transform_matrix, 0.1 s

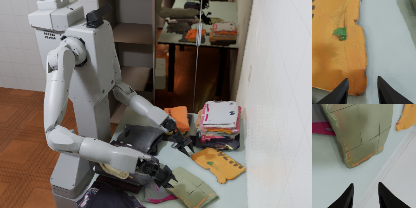R 686 -399 152, 58 34 -74, 44 63 64, 32. L 693 -57 57, 69 -17 -70, -51 -80 -31, 38. Camera 962 -1461 1389, -27 78 -56, 94 33 0
right matrix: -0.681 0.444 0.582 0.686 0.700 0.626 0.342 -0.399 -0.213 0.641 -0.737 0.152; gripper: 0.032
left matrix: 0.507 -0.513 0.693 0.693 -0.574 -0.800 -0.173 -0.057 0.643 -0.310 -0.700 0.057; gripper: 0.038

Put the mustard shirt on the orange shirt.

right matrix: -0.685 0.444 0.578 0.685 0.698 0.628 0.344 -0.398 -0.210 0.638 -0.740 0.151; gripper: 0.034
left matrix: 0.507 -0.505 0.699 0.709 -0.582 -0.798 -0.155 -0.056 0.636 -0.328 -0.698 0.042
